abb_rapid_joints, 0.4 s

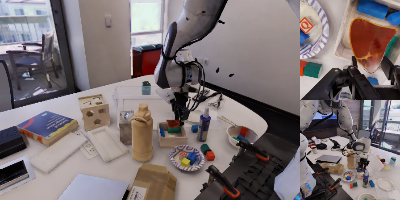R joints 14 43 -23 -121 33 154 74, 513 -119 110, -8 0 -100, 93 -35 -7, 44. Camera 35 516 639, 65 -60 -47, -67 -75 2
MoveAbsJ [13.7,43.3,-22.8,-121.3,33.5,153.8,74.2], vmax, fine, tool0;
g_MoveTo 43.6;

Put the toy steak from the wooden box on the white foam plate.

MoveAbsJ [14.0,43.2,-23.3,-120.8,32.8,151.9,76.1], vmax, fine, tool0;
g_MoveTo 33.2;
